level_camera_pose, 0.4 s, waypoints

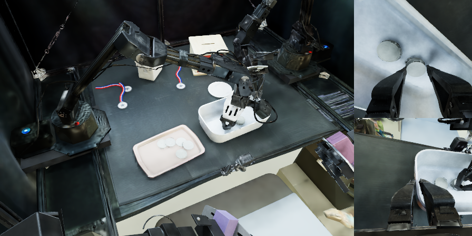R 296 608 671, 27 51 -81, -88 -20 -42, 5. L 179 655 584, -2 100 1, -41 0 -91, 36. Camera 680, 0 73 68, 100 0 0
R574652418527551419412480458005 L545664396498600501459500409036

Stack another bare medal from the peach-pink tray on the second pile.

R574652418527551419412480458001 L545664396499600501459500409025
